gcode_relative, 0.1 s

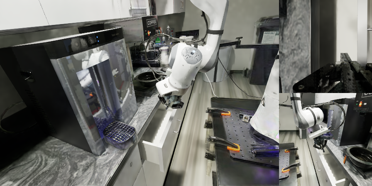R 411 -55 205, 34 -34 -88, -92 7 -39, 0. Camera 278 533 626, 38 -80 -46, -92 -36 -14

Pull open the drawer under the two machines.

G91 G1 X-0.5 Y0.2 Z-13.3 A0.2 B0.6 C0.0 S0.2
